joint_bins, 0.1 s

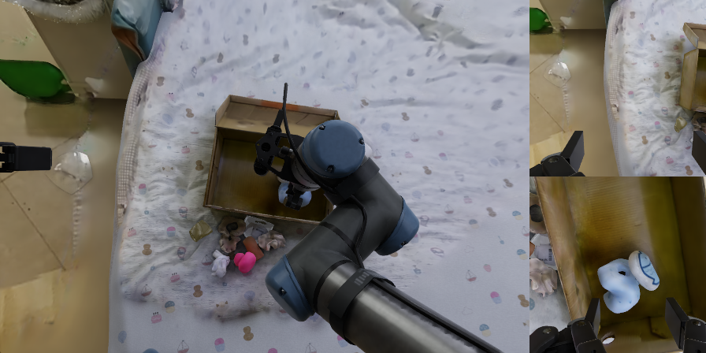R joints -45 -95 -119 -38 81 -30, 505 -38 188, 34 11 -93, 91 -30 30, 57. L joints -46 -53 -110 -85 69 39, 377 349 460, 50 -1 -86, 0 -100 1, 88. Camera 118 9 921, 47 2 -88, 5 -100 0

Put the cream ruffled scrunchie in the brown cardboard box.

135 128 119 137 124 112 169 128 128 128 128 128 128 255
